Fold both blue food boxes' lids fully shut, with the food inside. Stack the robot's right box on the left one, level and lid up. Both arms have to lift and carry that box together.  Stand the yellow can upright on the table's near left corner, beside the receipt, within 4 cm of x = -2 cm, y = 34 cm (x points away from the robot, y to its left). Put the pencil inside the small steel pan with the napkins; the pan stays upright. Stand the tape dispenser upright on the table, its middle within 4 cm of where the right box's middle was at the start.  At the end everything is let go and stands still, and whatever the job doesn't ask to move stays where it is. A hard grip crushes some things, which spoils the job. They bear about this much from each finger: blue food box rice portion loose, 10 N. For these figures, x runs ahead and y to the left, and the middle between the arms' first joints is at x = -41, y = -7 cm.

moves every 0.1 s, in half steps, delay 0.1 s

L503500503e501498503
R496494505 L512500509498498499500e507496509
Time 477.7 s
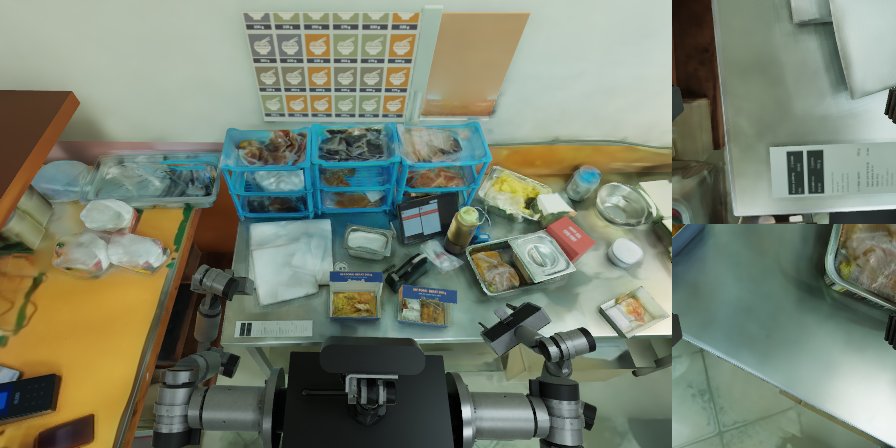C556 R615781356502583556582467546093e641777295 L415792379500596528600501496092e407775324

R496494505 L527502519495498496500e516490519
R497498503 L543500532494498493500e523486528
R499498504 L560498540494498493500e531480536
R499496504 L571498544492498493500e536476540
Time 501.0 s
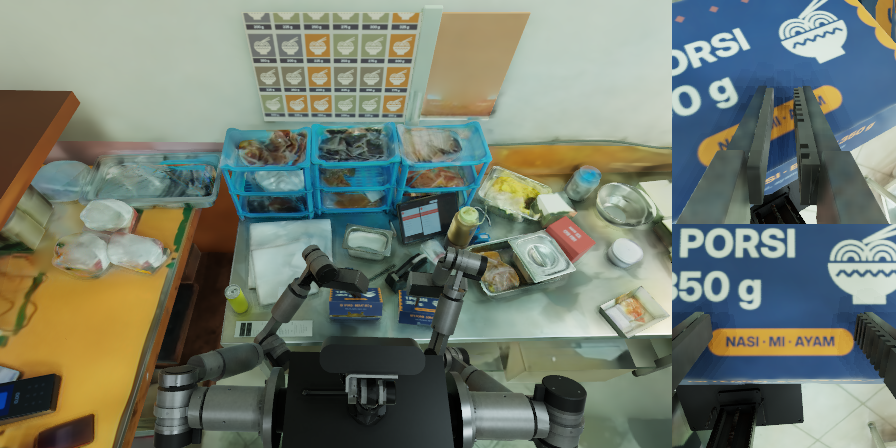C556 R569797368501600499599499488065e564764318 L514795375541591502587462469010e450766330

R498514493 L501516492
R500520494 L500522489
R499524491 L499526487
R500514496 L501516492
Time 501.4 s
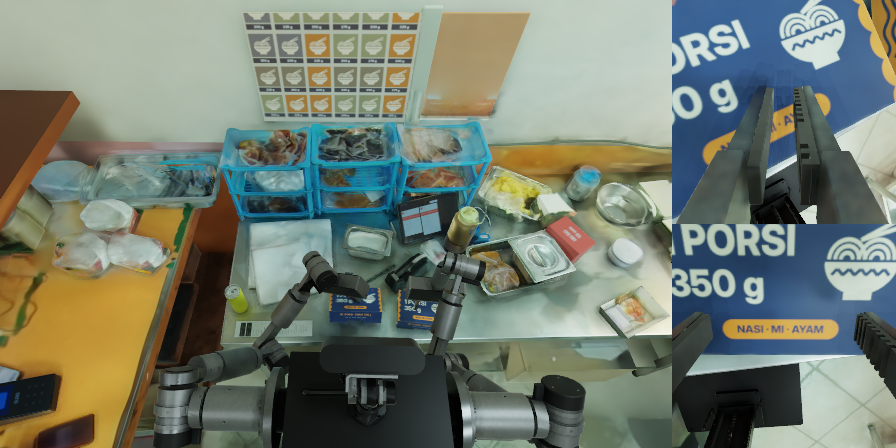C556 R569801367501600499599499489065e564765315 L514798374541591502587462469010e449768328

R499514497 L500518494
R499520497 L500524494
R500524496 L498528493
R499514497e513512494 L500516496
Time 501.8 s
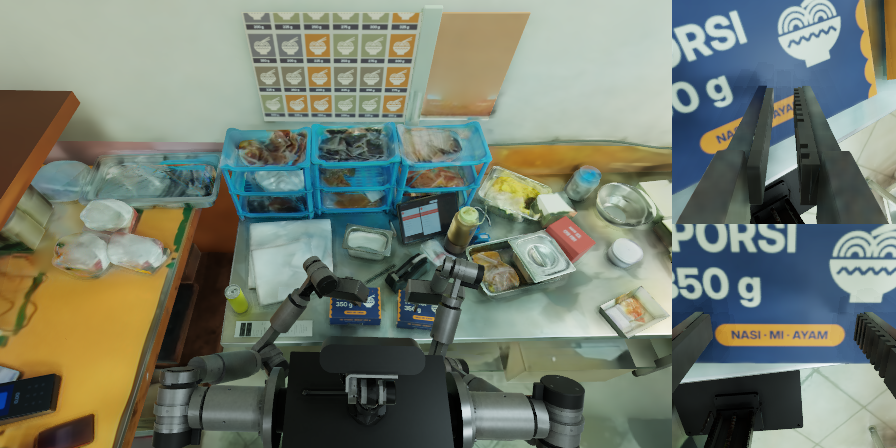C556 R569804367501600500599499489065e564766315 L514803373541591502587462469010e448770326

R501484524497502507500e524490539 L508480495499500502512
R508458552492504514500 L519452495500500500512
R510448564492504516500 L524444494500502500506
R508448563491502518500 L523444492
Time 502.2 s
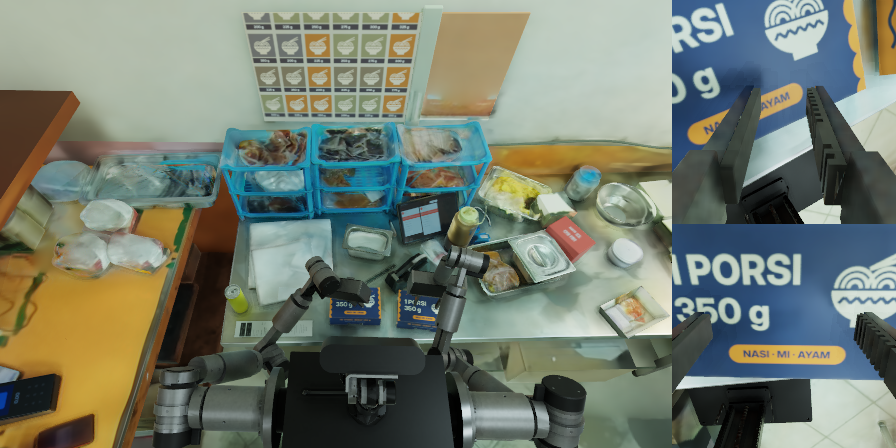C556 R570798376491599494599509486065e569760326 L517795371540592501587462469021e452767327

R508448563491502518500 L524444492
R509448561492502516500 L524444494e516468525
R507448560492502516500 L522442493e513468528
R508448563491504518500 L522442493
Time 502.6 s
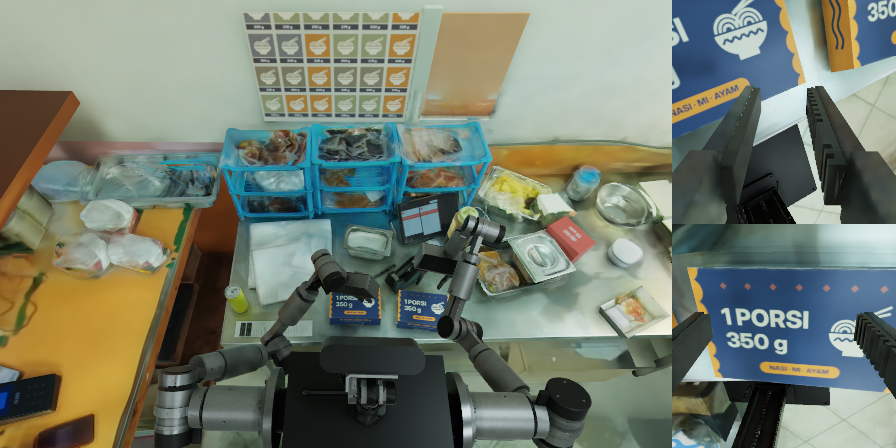C556 R571789387479597487597519484065e575750338 L521784370541591501587462469021e456761331

R505470536496502509500 L512468496
R503490510 L504492500
hold
hold
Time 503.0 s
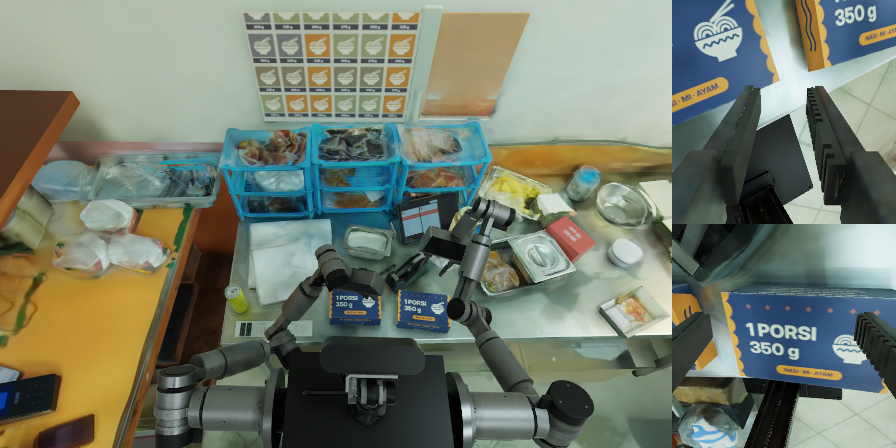C556 R572784393475596487596522483065e579743345 L524779369541591502587462468021e458758333

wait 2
L507504498501498498500e500506494
L528518494498492493500e502516484
L552538488496484488500e504528467
L572550481493480484500e505536453
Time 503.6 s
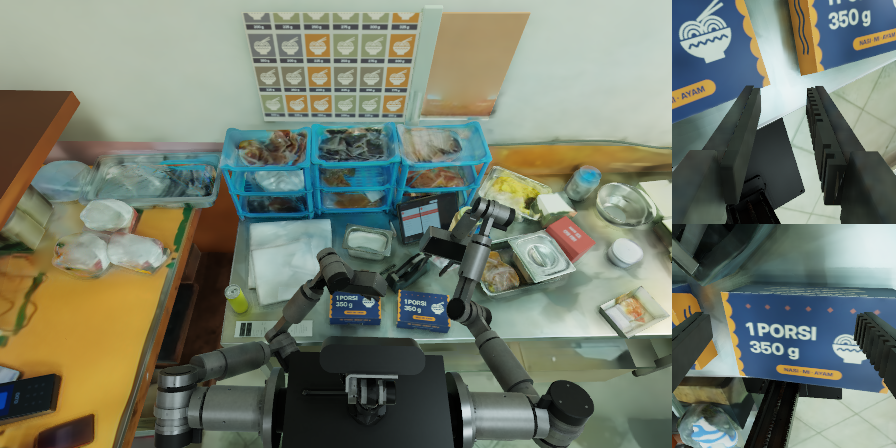C556 R572784393475596487596522483065e579743345 L529783368545589503587457474021e459761329

L587556474493478480500e507540443
L599554465492476476500e507542432
L600550457493476474500e507542426
L598540452493478474500e508536424
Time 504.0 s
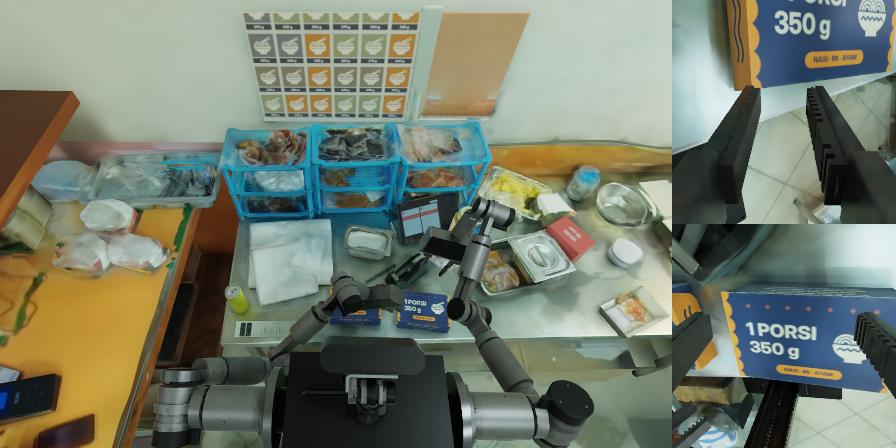C556 R572784393475596487596522483065e579743345 L549794362559581508581442492021e460769316

L588528448491480473500e508528430
L574516452492484476500e505522438
L556508461494488483500e505514453
L533502476497494490500e504506474
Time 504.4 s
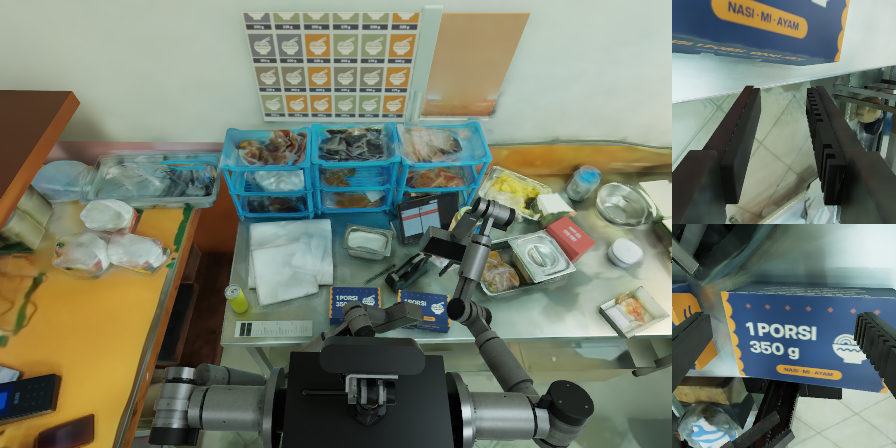C556 R572784393475596487596522483065e579743345 L566798352571570512570429506021e461774304

L512500490e502502490
hold
hold
hold
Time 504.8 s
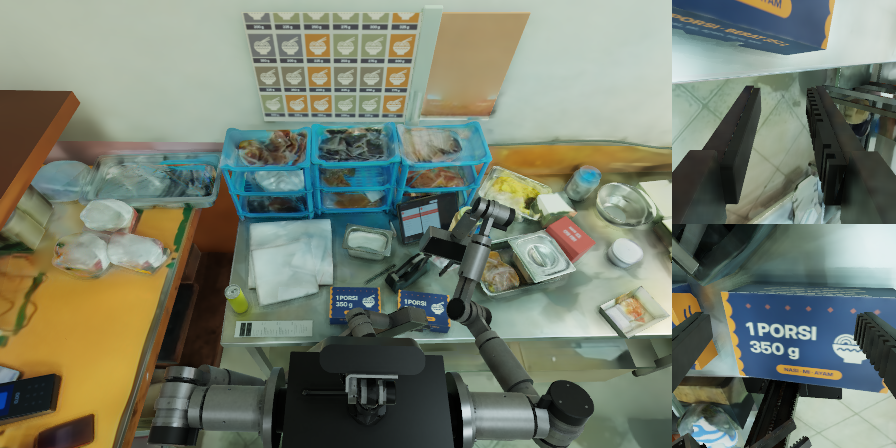C556 R572784393475596487596522483065e579743344 L567798351571569512569428506021e461775302

hold
R500512500 L500506500
R498524499 L497512501
R498518499 L497510501
R500518500497498501500 L500510500
R499524502 L500512500
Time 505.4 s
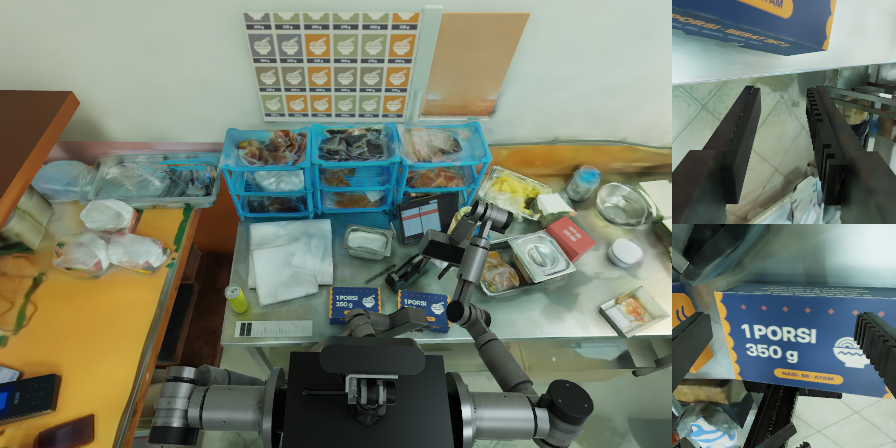C556 R571788392475596486596523483065e579745343 L567800351572569513569427506021e461775302

R497516501 L497510501
R498518499 L497510501
R498526499 L499512502
R500520500e511512498 L500510500
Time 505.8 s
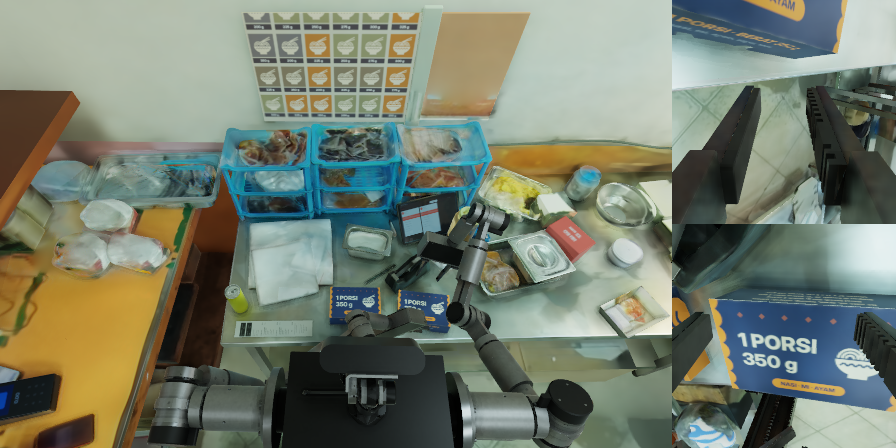C556 R571793392475596485596523483065e580746343 L567802352571569513569428506021e460776301

R500518500497500501500e513510499 L500510500
R501524498 L499514502
R500518500 L500510500
R498520499498498499500 L500510500e504500489
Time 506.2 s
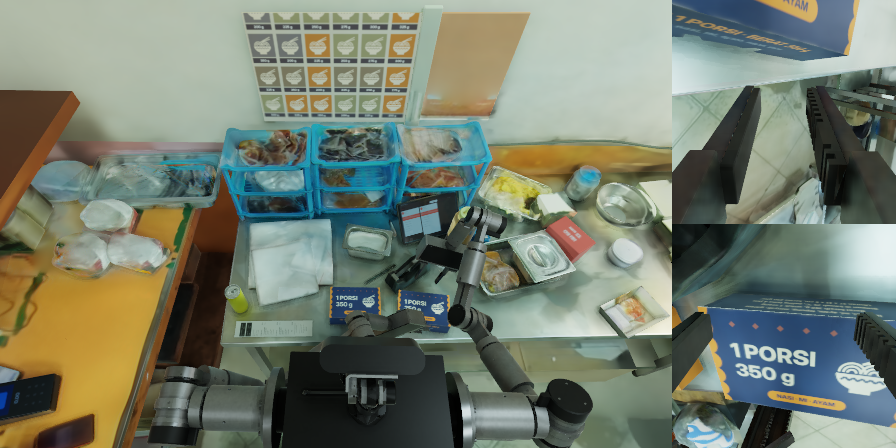C556 R571797392474595484596523484065e581749342 L567804352571569513569428506021e460776301

R498526499 L499514502e504502489
R500518500 L498512499
R500518500 L500510500
R499524497497498501500 L499514502
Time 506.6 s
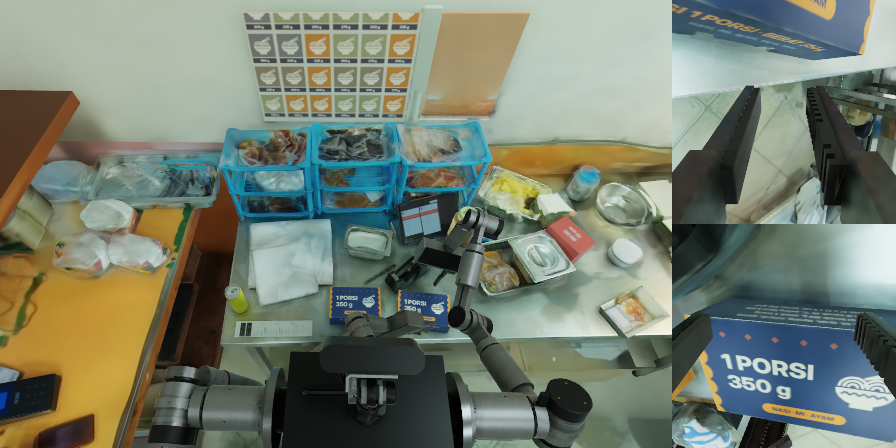C556 R571801392475595483596523484065e581750341 L566807352571569513569428506021e460776300

R499518497 L500508500
R500518500497500501500 L500508500
R501524498 L499512502
R499518497498500499500 L500510500
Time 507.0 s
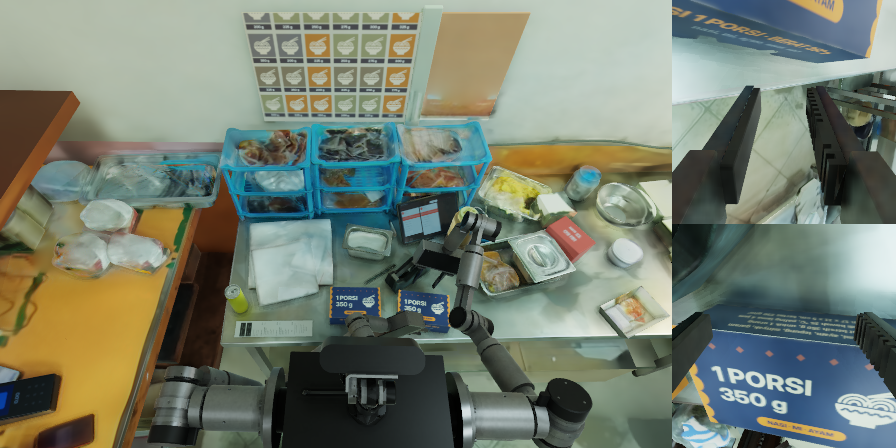C556 R571806392474595481596523485065e582751341 L567809352571569513569428506021e459777299

R500516496496498500500 L500510500
R500520496496498500500e518504505 L499512502
R501520496496500500500 L499510502
R501518496496500500500 L501508503
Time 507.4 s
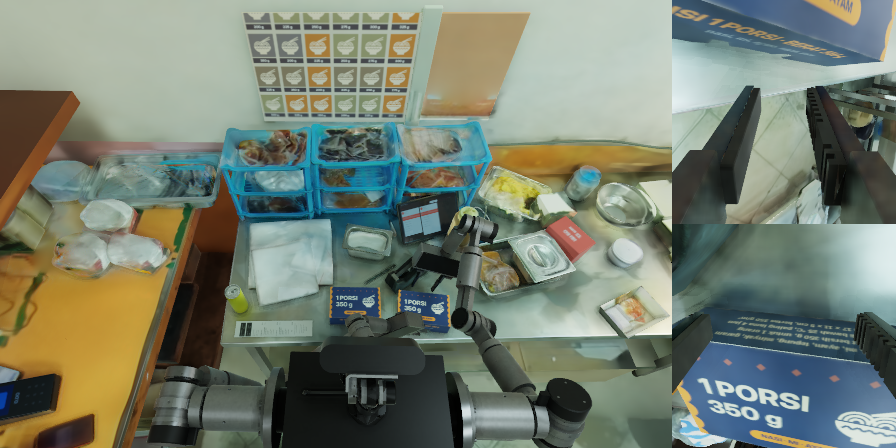C556 R570809391474594478596523485065e584752341 L567811353571569513569428506021e459777299

R500516496 L501506503
R500514496497498501500 L500506504
R499512497 L500506504
R500508500498500499500 L499504502
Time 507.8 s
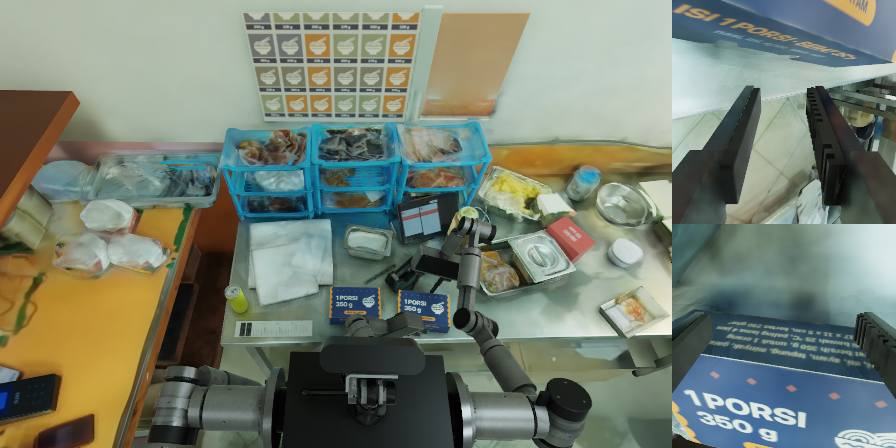C556 R570813389474593475596523485065e585752341 L567813353571569512569428507021e459777299

R501506496 L501502503
R500506494 L502500505
R498506493 L500500506
R500506494497500501500 L500498506
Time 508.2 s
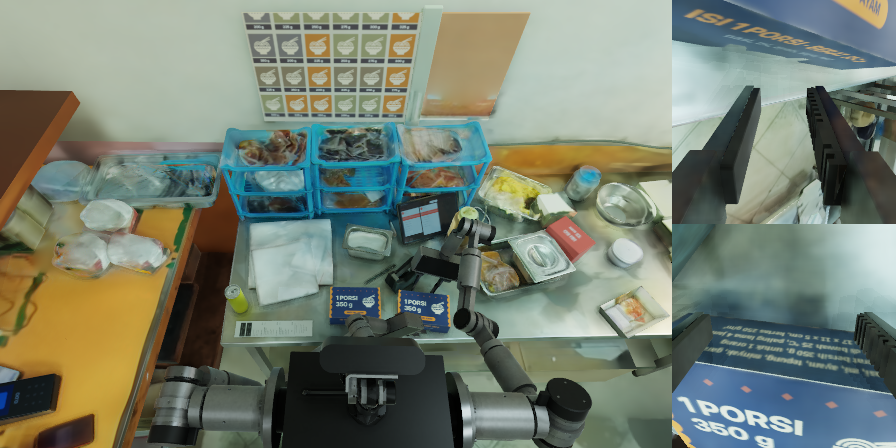C556 R570814389474593476596523484065e585753341 L566814353571569512569428507021e458777300

R500506494 L500500504
R500504496 L500500504
R500502496 L500500506
R500502496 L500500506
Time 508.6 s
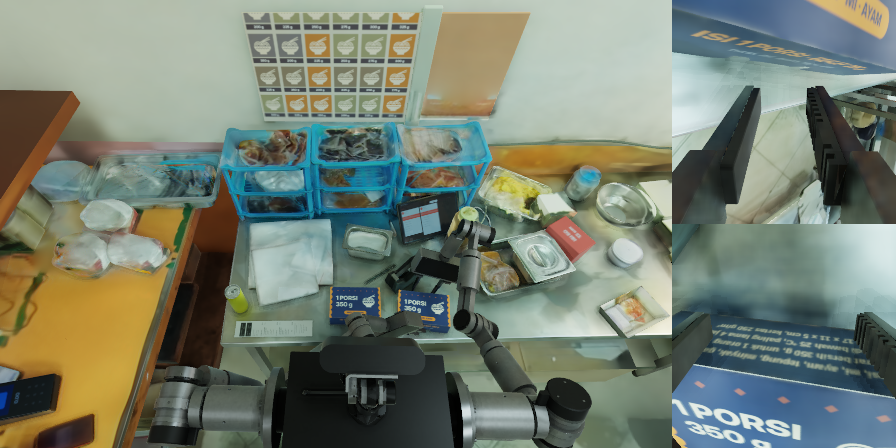C556 R570815388473593475596523484065e585753340 L566814354571569512569428507021e458777301

R500500496 L500500504
R500500496 L502498505
R500500496 L500498504
R500500496 L500500504
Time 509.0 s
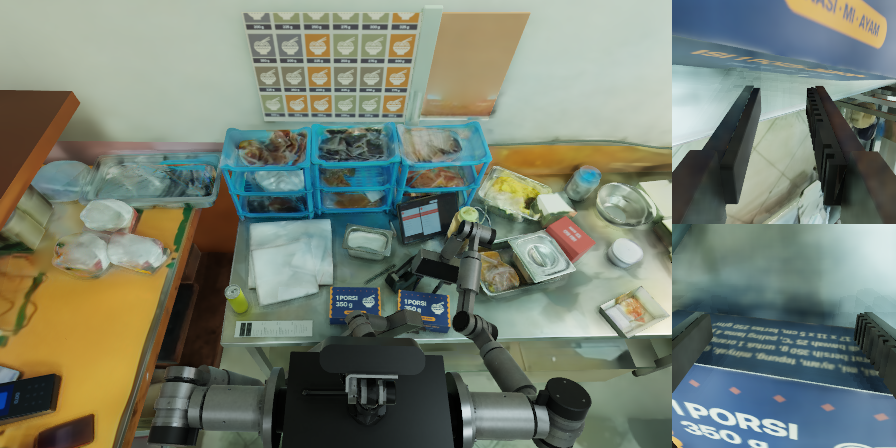C556 R571815387474593475596523484065e585754339 L566814355571569512569428507021e459776301

R500500496 L500500504
R500500496 L500500504
R498498493 L500500504
R498498493 L500498504
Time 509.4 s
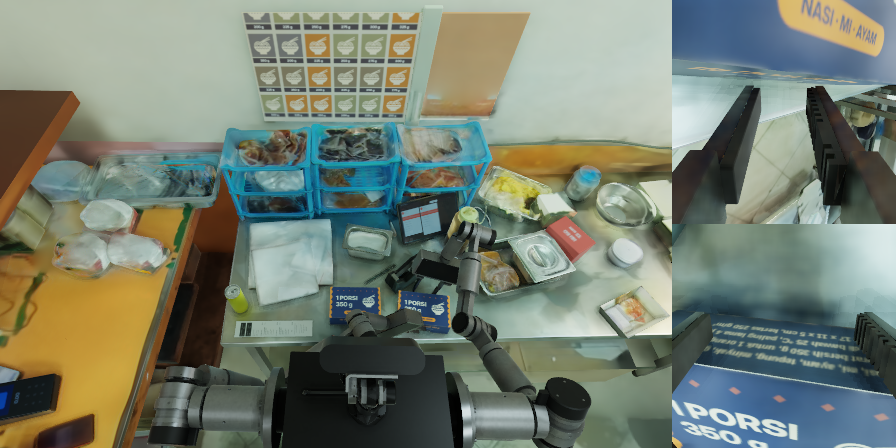C556 R571815387474593476596523484065e584755339 L567814355571569511569428506021e459776302

R498500493 L502498507
R498500493 L501498509
R498498493 L500498506
R498498493 L500498506
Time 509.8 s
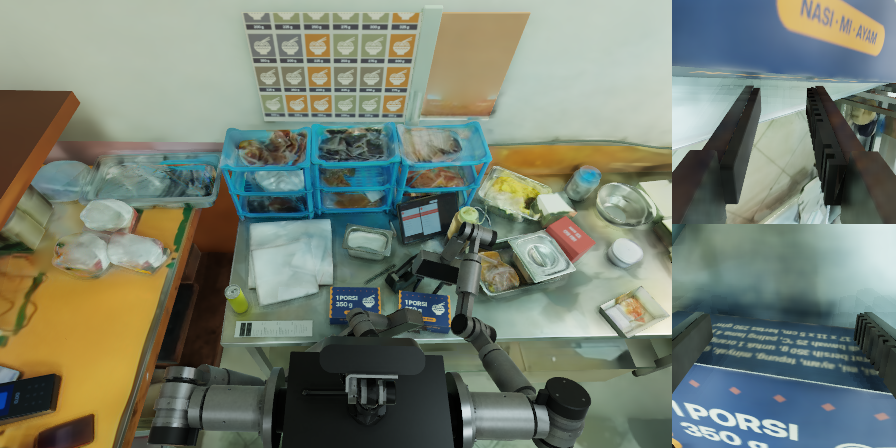C556 R571815387474594477596523485065e584755338 L567814355571569510569428506021e459776303

R498500493 L499500504
R498500495 L499498504
R498500495 L500498504
R500500494 L500500504
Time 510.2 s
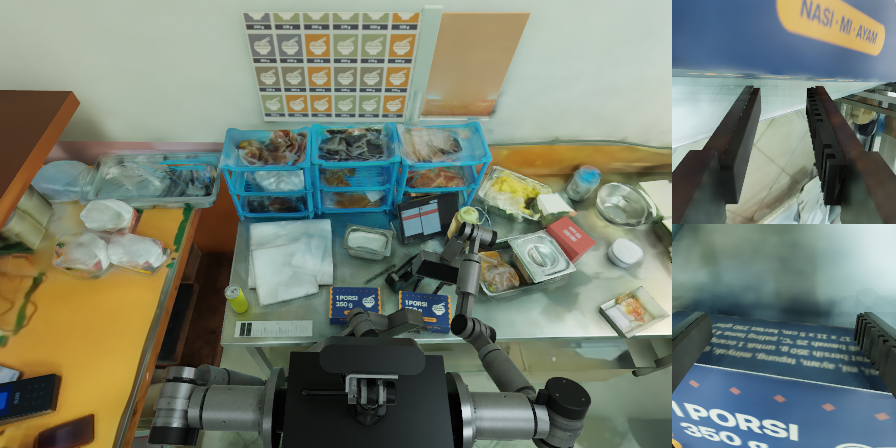C556 R571815387474594477596523485065e584756338 L567814355571569510569428506021e460775303

R500500496 L499500504
R498500495 L498498506
R498500495 L499500504
R497498490 L499498508
R497498486 L501496513
R498492489 L500488511
R497484490 L499480508
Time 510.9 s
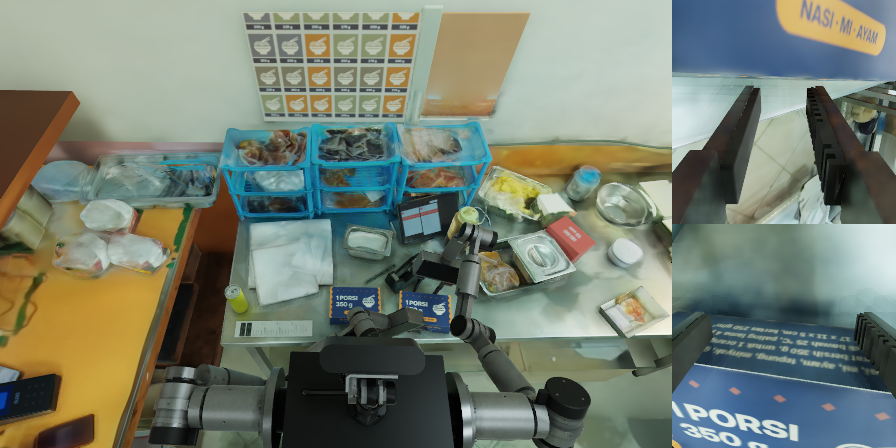C556 R571814387474594478596523485065e583756338 L567814355571570509570429506021e460775303

R497476490 L499470508
R497470492 L496464509
R495466492 L496460509
R497464492 L501458509e499494519
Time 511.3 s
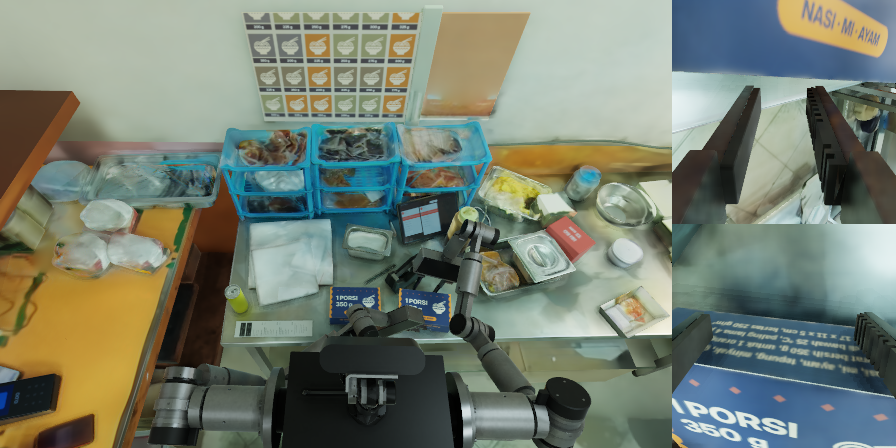C556 R570807387474594478596523485065e583754339 L566807355570571509570429506021e460774305

R498464493 L501460509e498494521
R497462492 L499458508
R497462492 L499458508
R497462490 L501458509
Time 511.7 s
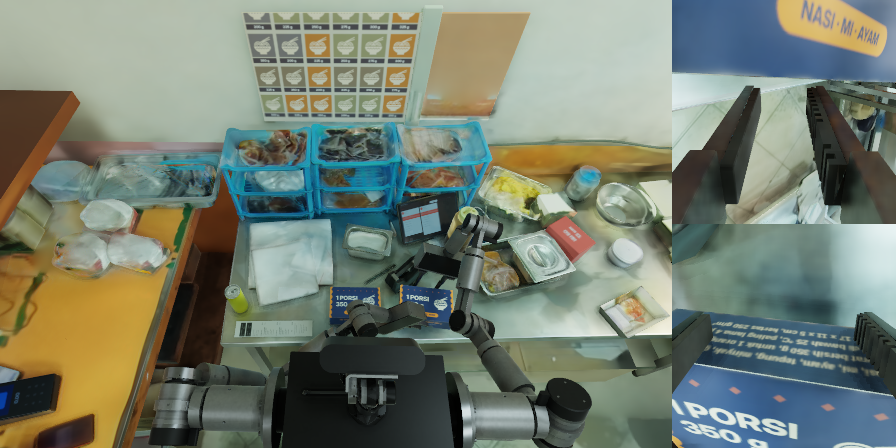C556 R570800387474594478596523485065e582752340 L566800355570571509570429506021e461773308

R479462494497504501500 L479460511501502498500
R461462496497508501500 L456460513501506498500
R455462495497508501500 L449460515503506499500
R455462495496508500500 L452460514502506501500e471500536
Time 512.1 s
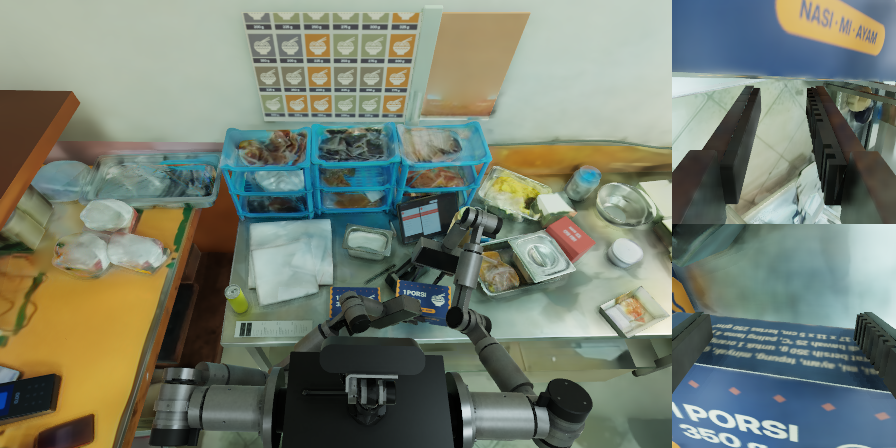C556 R565793387473594480595523480065e579748341 L559792356571570506570429503021e459772311

R474476494 L472476513e480498529
R492492493 L491490512
R497498490 L499496508
R497498490 L501496509
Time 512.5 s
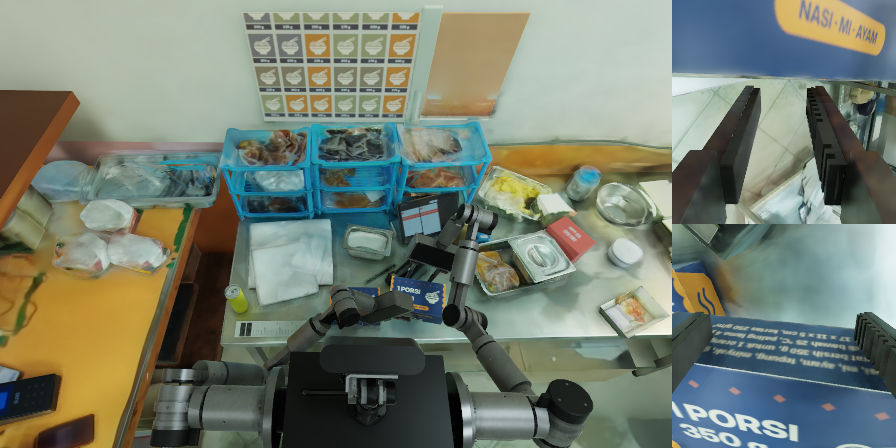C556 R562790388473594480595523478065e577746342 L556789356571570504570429501021e457772314

R497498492 L501496509
R497500492 L499496508
R497500490 L499498508
R497498490 L499498508
R497498490 L501496509
R497498490 L501496509
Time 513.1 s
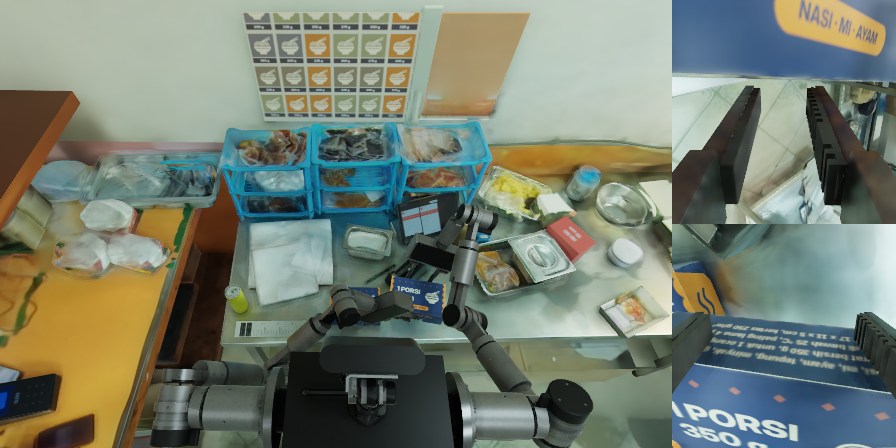C556 R562790388473594480595523478065e576746342 L556789356571570504570429501021e456773314

R488498493497502501500 L488496508501500498500
R476498495497504501500 L476496508501502498500
R476500495497504501500 L475496510
R476500495496504500500 L475498510501502498500
R474500494496506499500 L472498511500504500500
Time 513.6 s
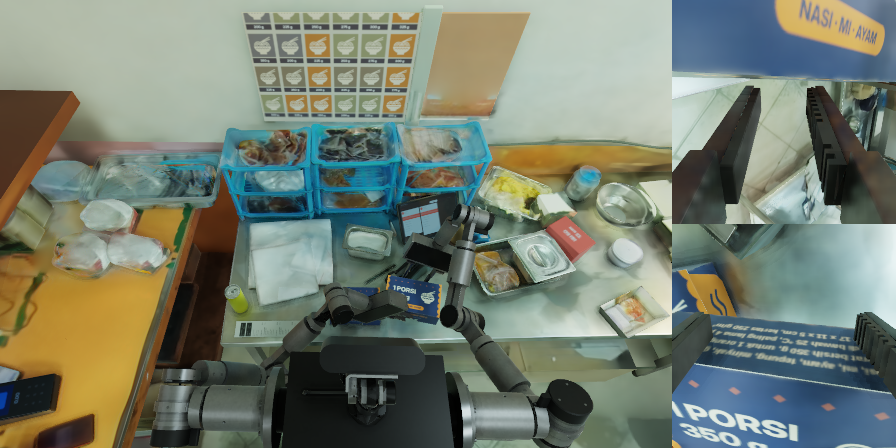C556 R557790388472594480594523474065e574745341 L550789357572570501570429499021e453774315

R476498495 L474498511
R476500495497504501500 L475498510503502499500
R474500494497506501500 L475498510501504498500
R474500494 L477498510
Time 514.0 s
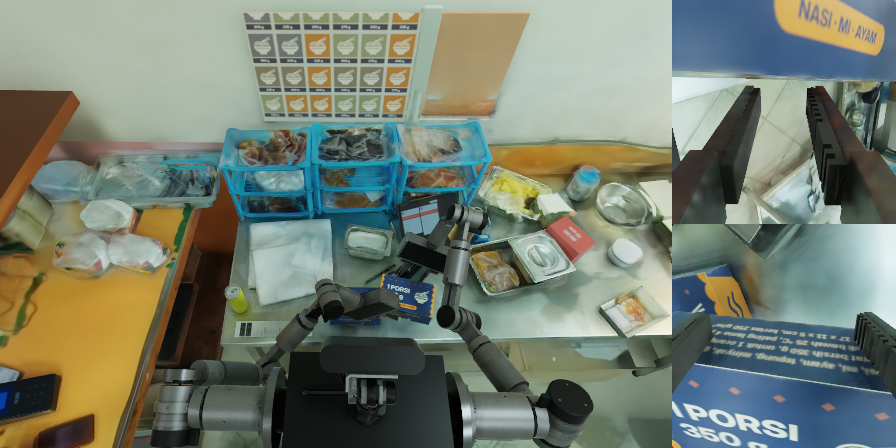C556 R553791388472594481593523471065e572745340 L545790358571570499570429496021e450775316

R474502494497504501500 L475500510500502500500
R474502494497506501500 L472500511
R477502493497506501500 L477500510503502499500
R477502493 L477502510501502498500
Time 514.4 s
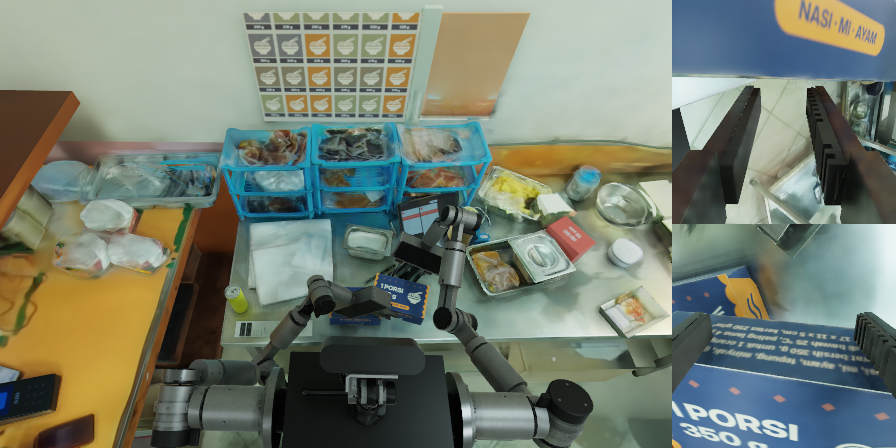C556 R549791389471594483592523468065e570745339 L540790358571570497570429494021e446775318

R474504494497504501500e499504497 L473502509500502500500
R476504495497504501500e499504497 L475502510500502500500
R476504495496506499500 L477502510501502498500
R474504494496506499500 L475502510501502498500
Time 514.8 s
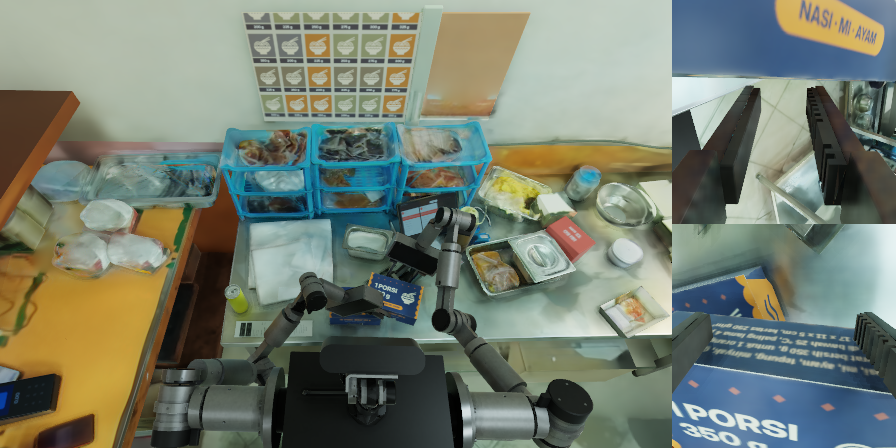C556 R544792389470594484591523466065e569745338 L534791359571570494569428492021e443776319

R477502493 L477502510502502501500
R474502494497506501500 L477502510502502501500
R474504494497506501500 L475502510501504498500
R477504493497506501500 L476502508
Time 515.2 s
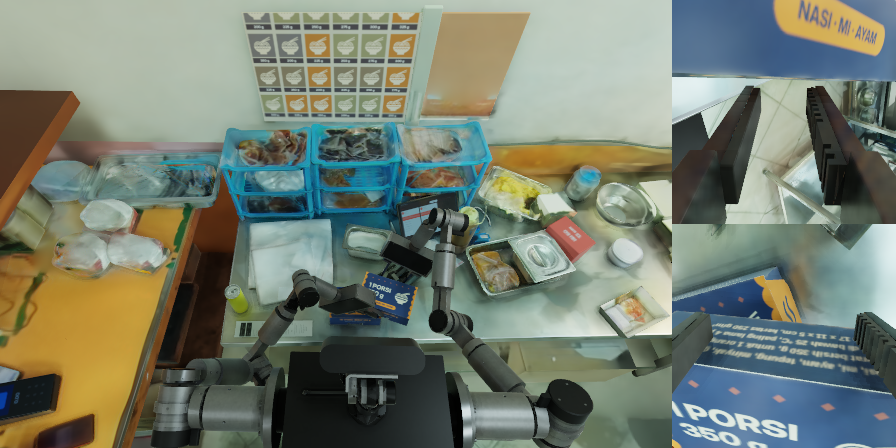C556 R540793390470594485590523462065e566744337 L528793360571570492569428489021e438777320

R474504494 L477502510500502500500
R472504494497504501500 L475502510500502500500
R476504495497506501500e501506498 L477502510501502498500
R476504495497506501500e503506499 L477502508501502498500
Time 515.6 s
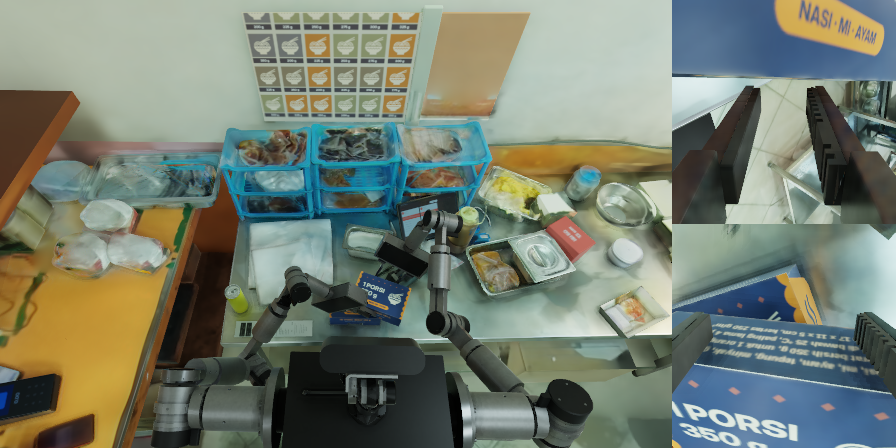C556 R536794390469594486589523460065e565744336 L523794360571570490569428487021e435777321

R474504494497506501500 L475502510500502500500
R474504494 L477502508500502500500
R476504495496506500500 L477502508502504501500
R474504494497506501500 L475504510
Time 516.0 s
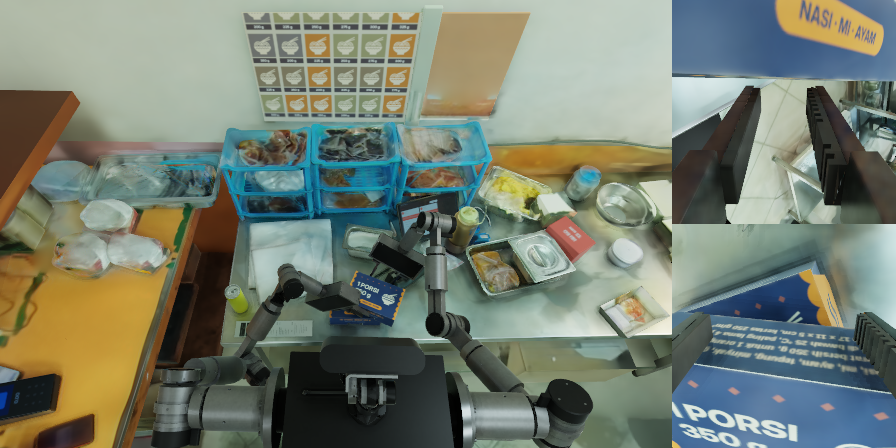C556 R531796390468594487587523457065e564745336 L518794361570570487569429485021e431777322

R474504494498506499500 L477504510501502498500
R474506494 L477504508501504498500
R472506494497506501500e500502500 L475502510
R474504494497506501500e503506499 L477502508501502498500
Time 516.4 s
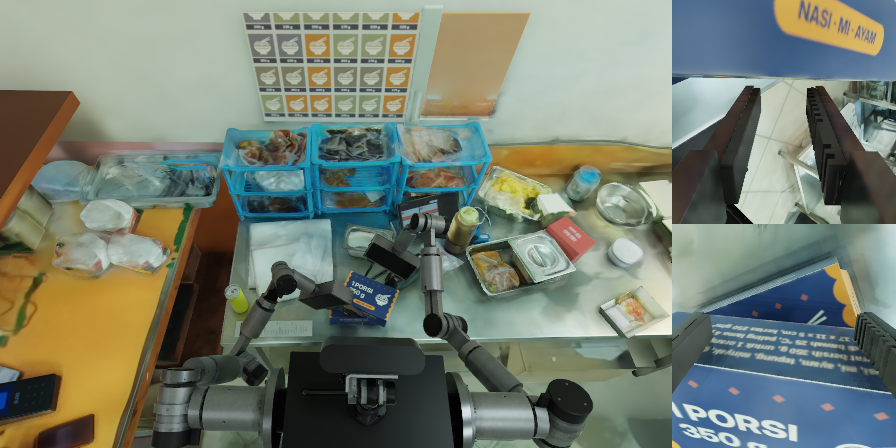C556 R527797391468594488586523454065e563744335 L512796362570570485568429482021e427777322

R476504495497506501500 L477504508501504498500
R474506496497506501500 L477504510
R474506494 L477504508500502500500
R477508493497504501500 L480508507
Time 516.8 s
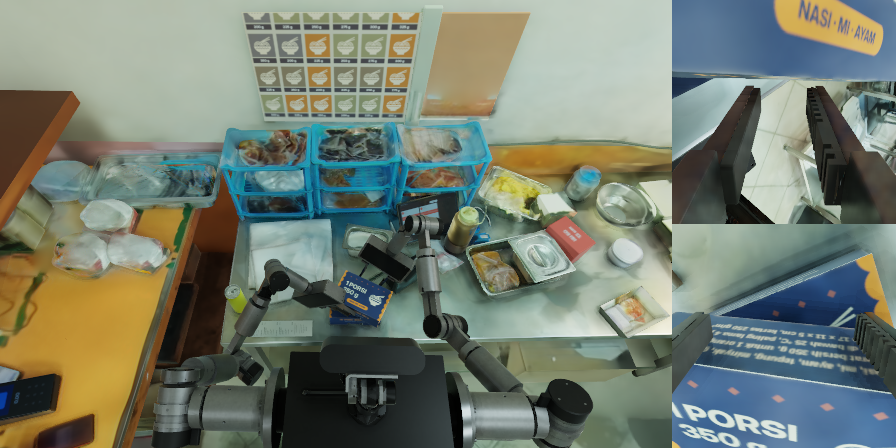C556 R522798391468594489584523451065e563745335 L507797363570570483567428481021e424777323

R476514495497506501500 L481510510501502498500
R479514494 L484510509500502500500
R488510493 L492508505
R492510493 L498508506
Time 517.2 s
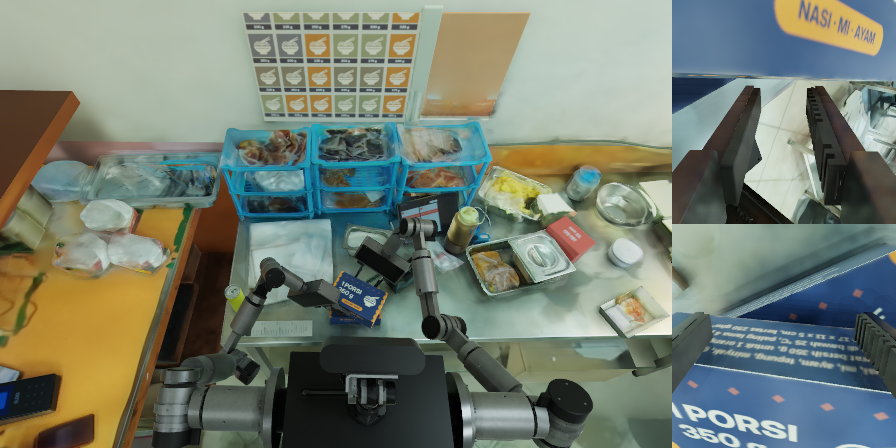C556 R519801391467594490583523449065e562745334 L504800363569570481567429479021e422777323

R494508493 L502506507
R494504493 L502504505
R496504494e509508504 L502502505
R496504494e511508504 L502502505
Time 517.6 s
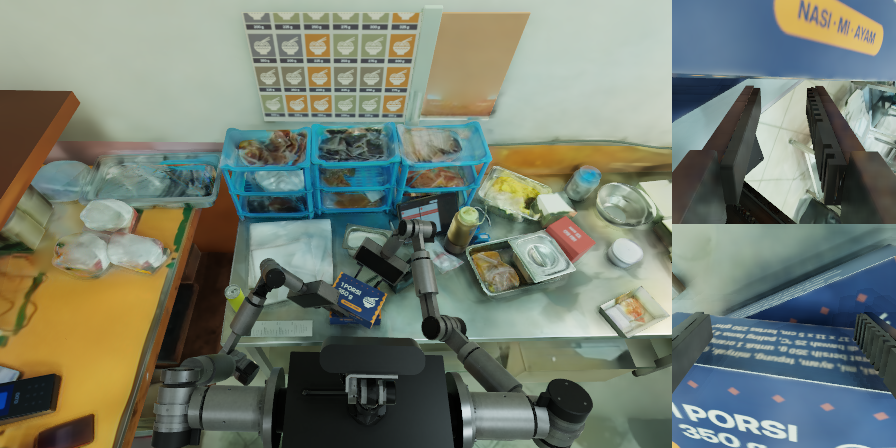C556 R519803391468594490583523449065e562745334 L503802363569570481567429479021e421777323

R496502494 L502500505
R494500493 L502500505
R501500503 L496500494
R508500514 L491498484
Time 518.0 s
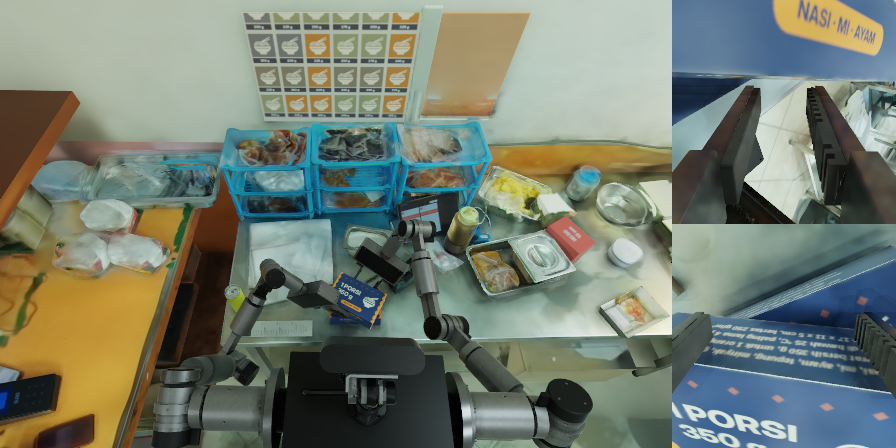C556 R519803391467594488583523449065e564745335 L503801363570569483566428480021e421778322

R506498513 L492498486
R509492516 L492494486
R511488517 L489488483
R513474522 L487474478
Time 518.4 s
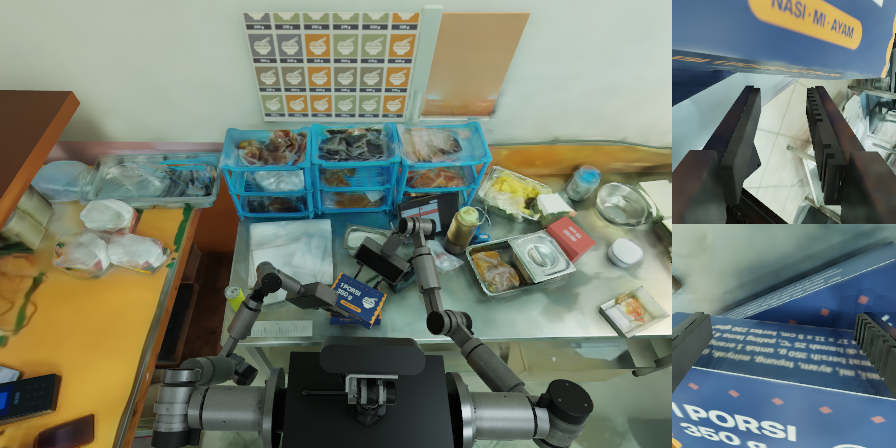C556 R520802392466593486583522449065e566743338 L502799362571569484566428479021e420779320

R513462527 L487464473
R517456511500502500528 L483454483
R521456489500502500528 L479446494
R524454481500500500518 L475438497
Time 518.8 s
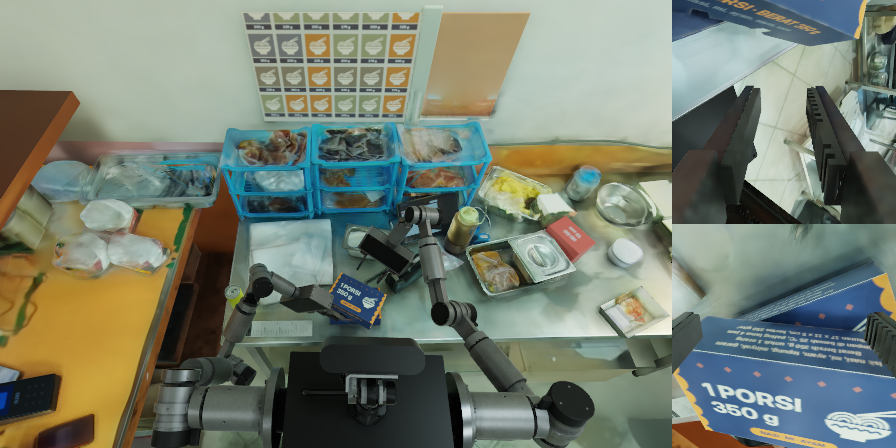C556 R524793395466593487582523448087e568739341 L499790357571569483566428480021e419778321

R523452479500498500505 L475434497
R525448480 L474430496
R525448480 L474432496
R522454481 L475440497e486474535
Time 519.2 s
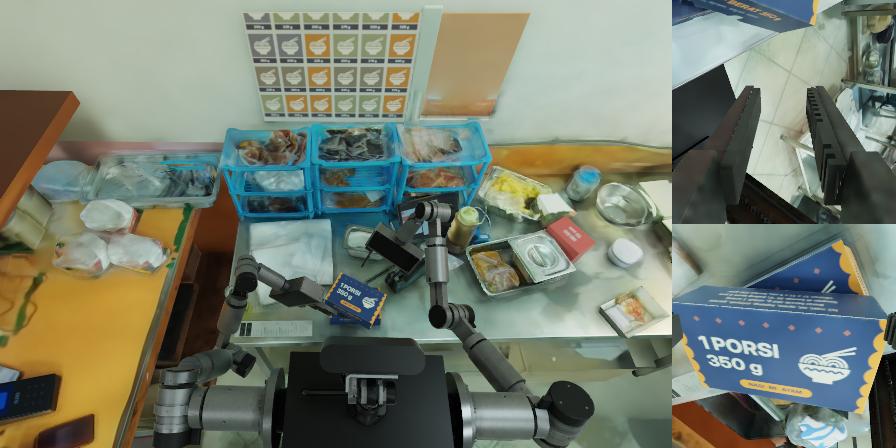C556 R529782391466593487582522448092e566740340 L493775356571569483566428480021e418774328

R518462486 L480450497
R510480491 L489472500
R501496496 L497492501
hold
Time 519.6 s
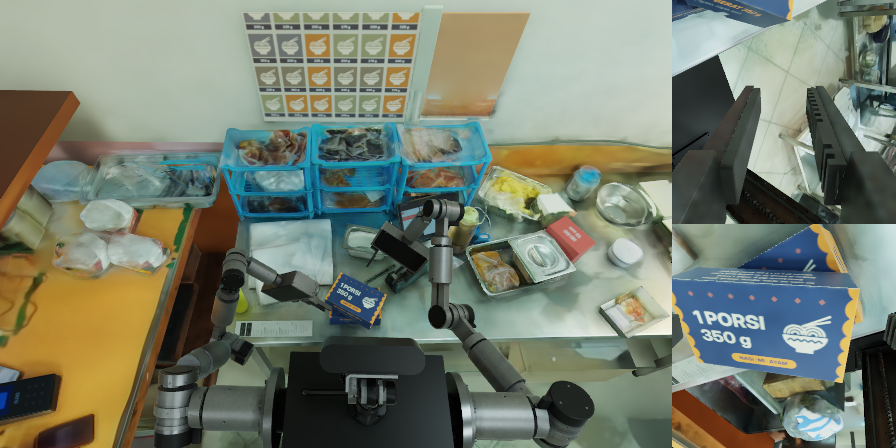C556 R532778388466593487582522448092e566740340 L490768356571569484566428479021e416770333

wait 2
R511512511501508492500e500502500
R538540534506524474500e499506497
R576564559513540456500e497510492
R607568573520548443500e497512492
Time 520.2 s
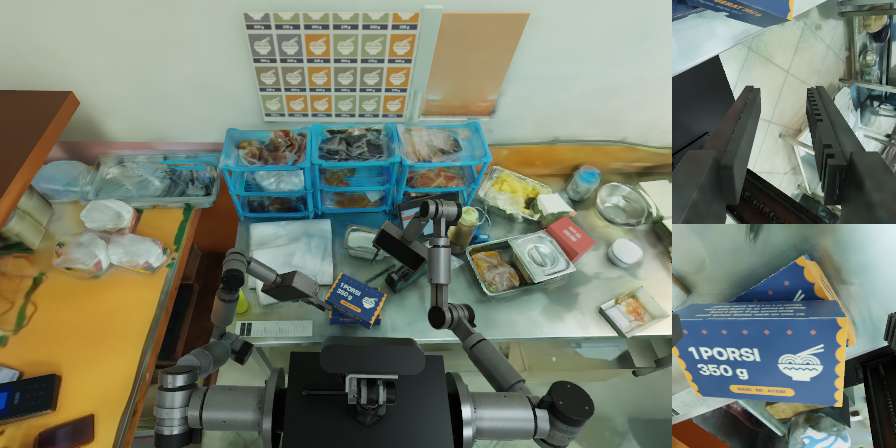C556 R540784395482598496576511436092e566741339 L490768356571569484566428479021e416770333

R619554576525546441500e497512492
R606530564526536450500e497510492
R570512540517520468500e498506495
R526502516506506490500e500500500
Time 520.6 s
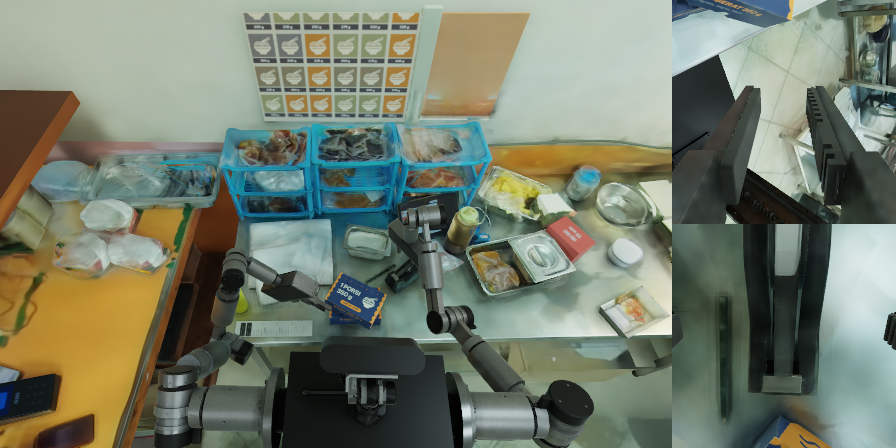C556 R561792408519597512557499418092e565743338 L490768356571569484566428479021e416770333

R505500504
hold
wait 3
R498512499
R498524499
